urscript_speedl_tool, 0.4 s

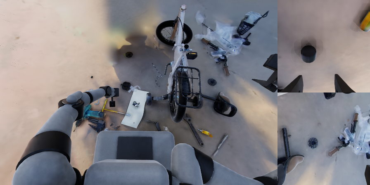R 498 401 289, -11 71 70, 44 -59 67, 89. L -228 885 421, -18 91 38, -98 -16 -10, 33. Camera 933, -1 90 43, 100 1 0

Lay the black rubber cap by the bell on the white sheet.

speedl(in_tool([0.000, 0.000, 0.000, 0.00, 0.00, 0.00]), a=5) # right
rq_move(2) # right
speedl(in_tool([0.000, 0.001, 0.003, 0.00, 0.00, 0.00]), a=5) # left
rq_move(157) # left
